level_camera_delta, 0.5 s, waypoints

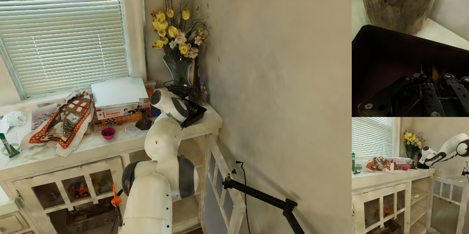R 99 695 1039, 54 60 59, 81 -17 -57, 13. Camera 718, 0 58 82, 100 0 0

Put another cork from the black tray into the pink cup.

R475392465498512550487
